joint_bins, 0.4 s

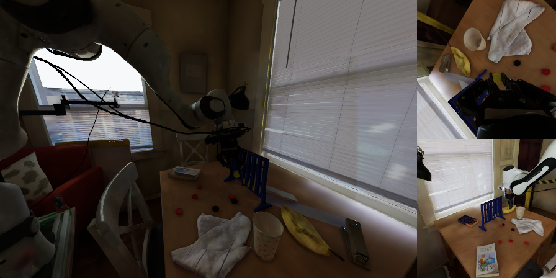R joints -16 24 -3 -107 -25 135 -23, 606 -264 195, -1 -34 -94, -38 87 -31, 30. Camera 196 -511 453, 69 69 -24, 71 -71 0

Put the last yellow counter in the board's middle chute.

117 113 129 117 157 158 139 0
